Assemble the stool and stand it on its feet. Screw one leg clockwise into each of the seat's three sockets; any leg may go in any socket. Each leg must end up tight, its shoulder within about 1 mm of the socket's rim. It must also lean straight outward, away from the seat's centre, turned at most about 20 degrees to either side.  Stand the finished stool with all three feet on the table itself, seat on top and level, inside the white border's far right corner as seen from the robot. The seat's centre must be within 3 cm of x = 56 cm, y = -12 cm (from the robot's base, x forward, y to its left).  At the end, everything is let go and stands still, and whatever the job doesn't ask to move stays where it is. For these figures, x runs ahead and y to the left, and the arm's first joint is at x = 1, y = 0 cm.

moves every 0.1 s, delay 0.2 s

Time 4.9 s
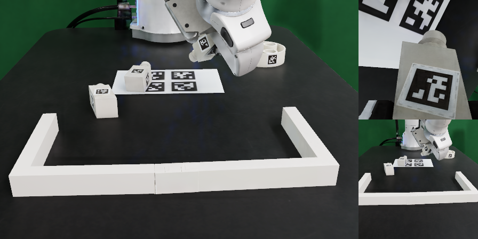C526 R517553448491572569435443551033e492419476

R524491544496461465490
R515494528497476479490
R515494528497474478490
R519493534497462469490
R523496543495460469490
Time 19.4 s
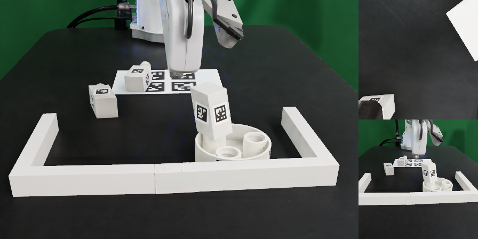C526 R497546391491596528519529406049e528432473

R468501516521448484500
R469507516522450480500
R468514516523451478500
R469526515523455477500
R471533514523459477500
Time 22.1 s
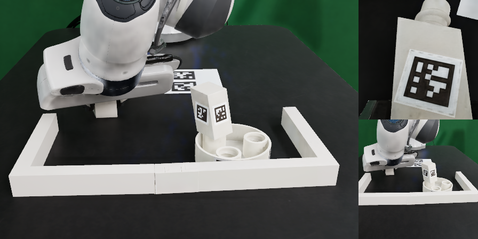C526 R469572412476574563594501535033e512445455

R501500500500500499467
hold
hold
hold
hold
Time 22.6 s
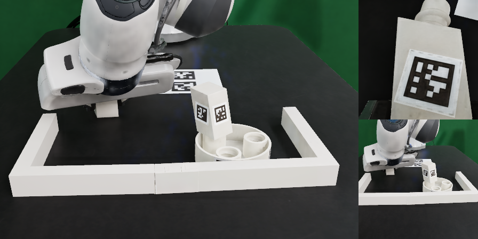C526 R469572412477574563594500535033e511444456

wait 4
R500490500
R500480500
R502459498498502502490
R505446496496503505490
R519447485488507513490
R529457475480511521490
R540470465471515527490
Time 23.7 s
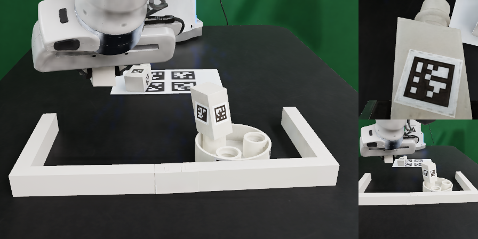C526 R471551409474577558595510528033e513434464

R543474461467518529490
R544473458463519526490
R542471458462520524490
R542474457460519521490e536509517
R542476456459519520490e541520514
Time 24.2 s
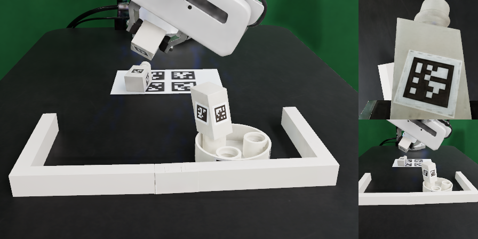C526 R494536387449584519579555474033e528430477

R543488456457518516490
R542496456457517514490
R530517468469511510490
R519528478480506506490
R505535489490503501490
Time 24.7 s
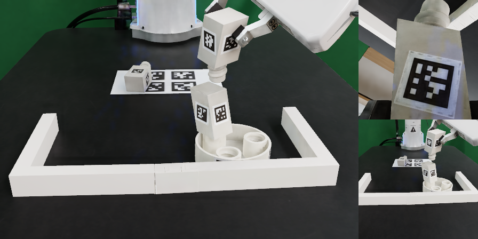C526 R515533367427567483550533420033e547442482

R502535495497501500490
R501528499
R502518497
R502506498
hold
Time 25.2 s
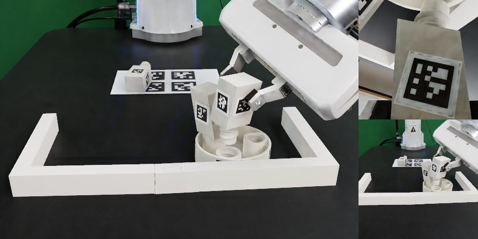C526 R516548364426564480547527416033e553456478

R502499499
hold
hold
hold
hold
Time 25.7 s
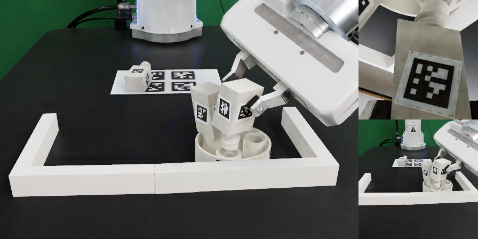C526 R517549364426564479547527416033e553457478

R500502501500498500490
R500505503500496500490
R500506503499497499490
R499506502
R500505500
R500506499
R501508499
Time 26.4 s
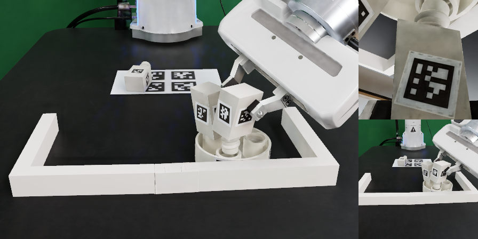C526 R517551365427565477549526417033e554458479

R500508499
R500507499
R500507500
R501508500
R500507499
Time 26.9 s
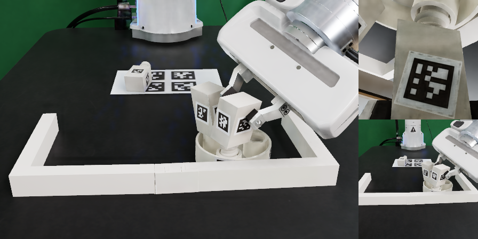C526 R517554365427564477550526417033e554460478

R500504499
hold
hold
hold
R501501500500500500522
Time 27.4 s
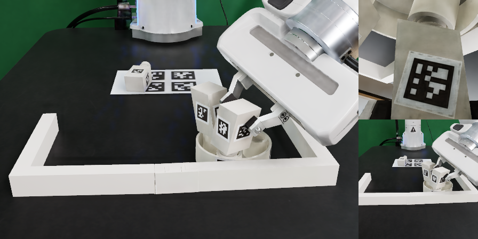C526 R517556365427564477550526417033e554460478

R501501500500500500522
R501490498503498500518
R502479496506495501500
R501469496520482501500
R500468499533471502500
R497480502540463501500
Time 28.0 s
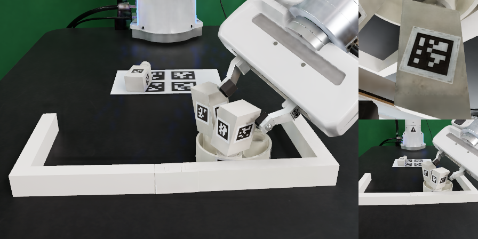C526 R518550364428566476556534424053e552456477

R497490501539462502500
R499501502524475501500
R500504502524472500500
R501504503530463501500
R499502502523473499500
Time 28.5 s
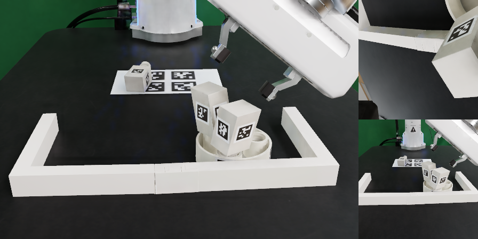C526 R517543364439577481579562495053e538440473

R495500500521472499500
R501504502515477500500
R502505503519474499500
R498502501515478501500
R499502501518472498500
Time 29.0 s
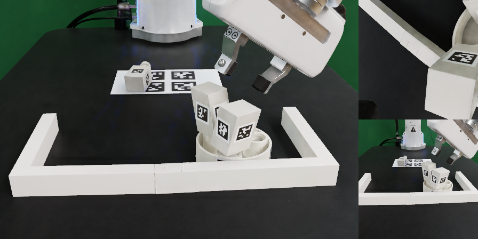C526 R517544365449584483560549563053e528435470

R499502501514477499500
R499503503517472498500
R499502502514477500500
R501503503516471498500
R500502502512476499500
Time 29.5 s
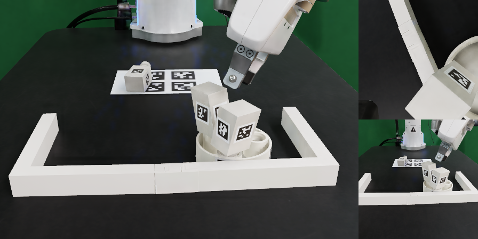C526 R516545365458590486525526593053e520432468

R499503502514471497500
R499503502512476498500
R500504503514470497500
R499502502510475498500
R500502502512471496500
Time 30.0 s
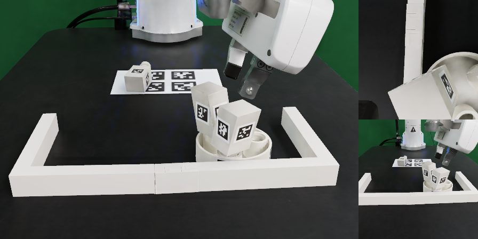C526 R516546366466593489474502597053e513431466

R499502502510475498500
R500504503512469496500
R500503502509474498500
R500503503510469496500
R499502502508474497500
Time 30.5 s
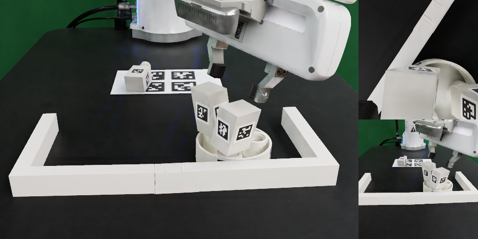C526 R516547366476597492431489572053e506430464

R500503503509469495500
R499502502506474496500
R500503503507469495500
R500503503506474497500
R501505503507469495500
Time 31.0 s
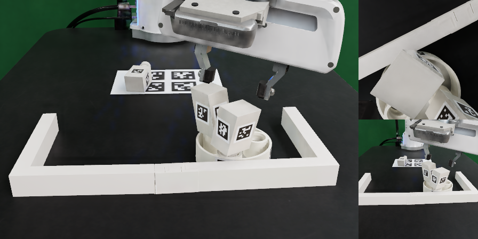C526 R516547366485599494405487529053e499430463

R500505502505474496500e482503496
R499506502505468494500e477505495
R498504501504473496500
R501513502504475495500
R502521502503472495500
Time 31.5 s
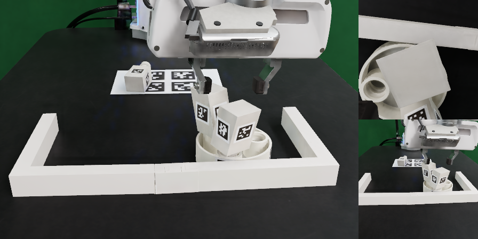C526 R515548367494600498403493475053e491431462

R502525501502482496500
R498522499500495498500
R502510500500500500460
R503503501500500500460
R500500501501500501460
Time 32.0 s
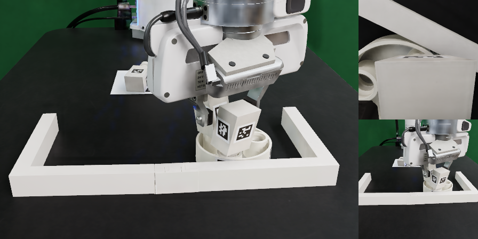C526 R516557368501600500415500448039e486436458

R499501502501500501466
R500502501500500500466
R500502501500499500466
R500502501
hold
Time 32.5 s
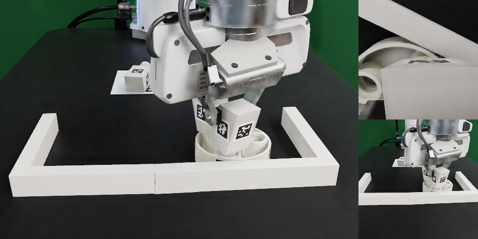C526 R515557368500600500415500448034e487436458

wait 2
R501500502500510500490
R502499504500519500490
R504499507500536500490
R505498509500550500490
R504498506500555501490
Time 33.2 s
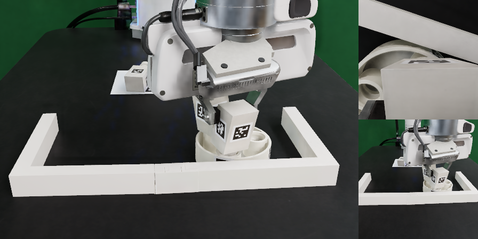C526 R516557369501600501403501476034e489436458

R503499504500556501490
R501500501500556500490
R500501500499556500490
R500500500499556500490
R501500500500556501490
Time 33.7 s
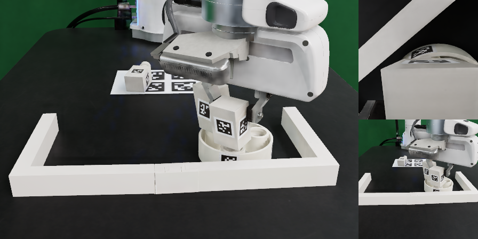C526 R517557370500600501432500573034e498434460

R501500501500556500490
R501500500500556500490
R500501500500556500490
R500502500500556500490
R500501499500556500490
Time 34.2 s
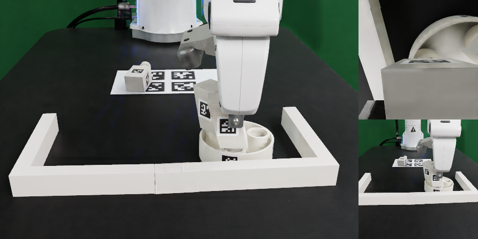C526 R517557370500600500531500595034e506434461

R500501499500556500490
R500501500501556500490
R500502500501556501490e512503502
R500502501501556501490e511503502
R499502500500558500490
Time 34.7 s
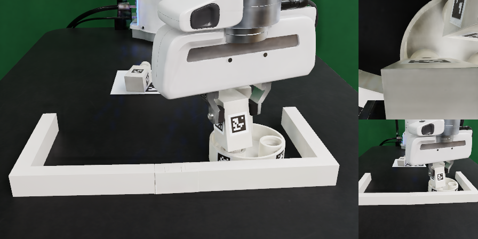C526 R517558370500600501598500521034e514435463

R499501500500557500490
R500501501500555501490
R500501501500541501490
R500501501500527500490
R499500501500513499518
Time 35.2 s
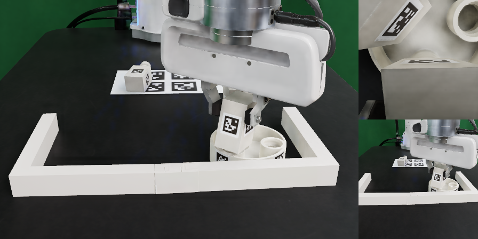C526 R517558370500600500576500435034e520437464

R498500501500503500518
R499492501500495500515
R500484501500489500500
R500480502501473500500
R499484503501459500500
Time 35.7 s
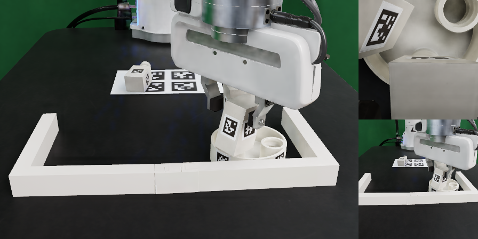C526 R517555369500600500570500428051e520436465

R498494502500452499500
R497500502500449499500
R498502501500447499500
R500501501500447500500
R499500501500447499500
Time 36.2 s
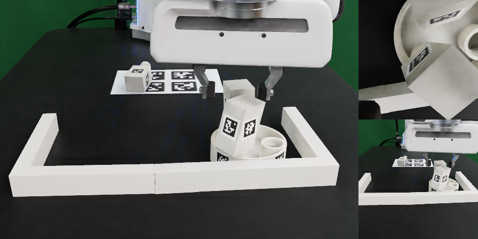C526 R517551370499600500600501510051e514432466

R499500501500447499500
R498500501500447499500
R499500501500447500500
R500500501500447500500
R500500501500447499500
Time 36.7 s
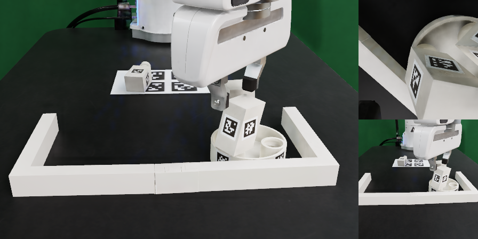C526 R517551370499600500545500589051e507431464

R498500501501448499500e478499497
R498500501501448499500
R499508501500457499500
R500516500500466499500
R501522500500479500500
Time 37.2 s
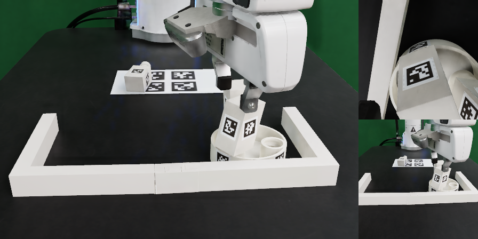C526 R517552370500600500454499589051e499431462

R500519499500489499500
R499507499500496499460
R500501500500499499460
R500498500500500500463
R501499501500500500465
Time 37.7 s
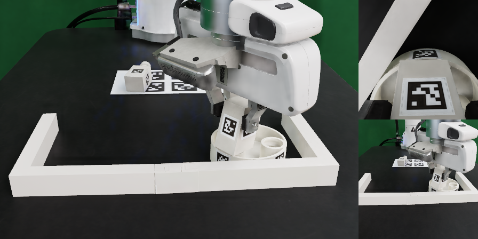C526 R517559370500600500437500577035e497435459

R500499501500500500465
R500499501500500500466
R500499501502510499490
R500500500503520498490
R501500499502537498490
R502500499501550499490
